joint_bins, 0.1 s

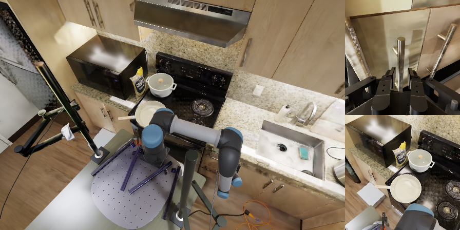R joints -263 2 79 -128 -36 -33, 383 -418 -63, 75 50 -44, -50 -1 -87, 23. Camera -435 -337 1446, 55 27 -79, 44 -90 0

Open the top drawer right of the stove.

128 128 128 128 128 128 68
